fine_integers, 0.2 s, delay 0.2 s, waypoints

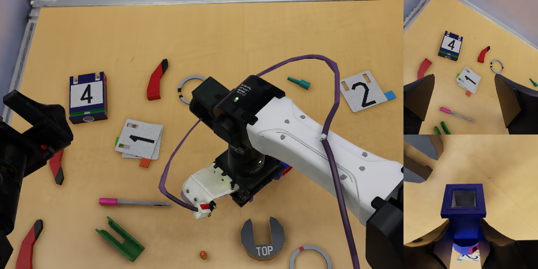R 290 -8 80, -14 5 -99, 71 70 -6, 31. L 288 319 286, 93 22 -31, 33 -87 38, 85. Camera 2 -2 854, 43 12 -90, 6 -99 -10
29043,-806,7995,-11578,-27639,100,3097,28823,31858,28614,23353,7712,17793,8480

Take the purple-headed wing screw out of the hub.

27439,-2516,11551,-16130,-23839,-275,1638,28824,31863,28636,23349,7710,17803,8480
